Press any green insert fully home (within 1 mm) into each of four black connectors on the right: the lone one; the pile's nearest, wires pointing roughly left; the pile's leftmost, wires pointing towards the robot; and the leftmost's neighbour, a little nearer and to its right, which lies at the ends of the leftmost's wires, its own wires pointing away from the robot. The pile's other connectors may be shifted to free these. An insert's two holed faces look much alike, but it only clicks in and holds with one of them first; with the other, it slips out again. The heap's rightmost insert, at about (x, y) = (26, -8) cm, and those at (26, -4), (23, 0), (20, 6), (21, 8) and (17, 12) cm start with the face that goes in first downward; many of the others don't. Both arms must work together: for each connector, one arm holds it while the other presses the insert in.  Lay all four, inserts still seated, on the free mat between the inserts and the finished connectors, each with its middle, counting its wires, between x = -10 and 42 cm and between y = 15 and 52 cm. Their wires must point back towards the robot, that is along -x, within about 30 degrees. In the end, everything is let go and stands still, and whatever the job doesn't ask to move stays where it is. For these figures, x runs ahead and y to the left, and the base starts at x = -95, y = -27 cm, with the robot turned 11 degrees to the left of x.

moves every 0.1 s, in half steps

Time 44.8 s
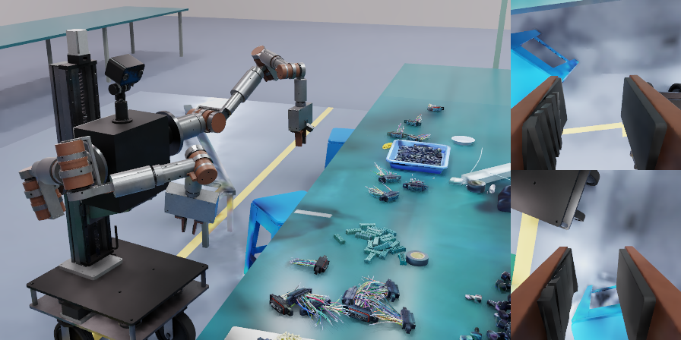C520 R451697655487592537597519487023e394637590 L544685824503600497456499410031e504608893 E500524

B517510494
B517510494
B517510494
B517510494
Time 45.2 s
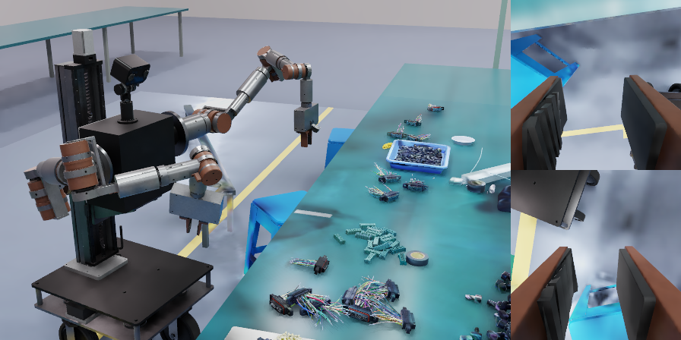C520 R455697653487592538597519486023e397637589 L549685822503600497455499411031e510608891 E500524

B516511495
B516511494
B517511494
B517510494
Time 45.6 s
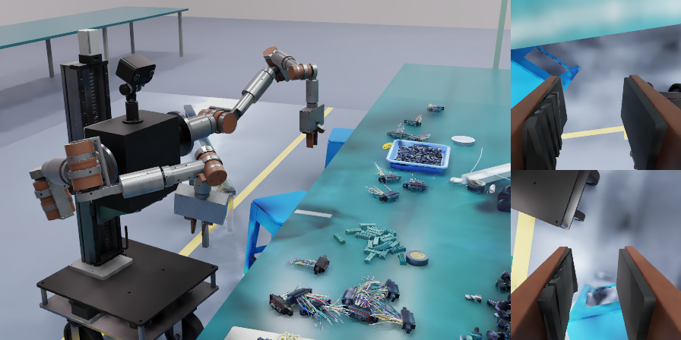C520 R458697652488592538597519485023e400637589 L555685820503600497454499411031e516608889 E500524

B517510494
B517510494
B517510494
B517511494
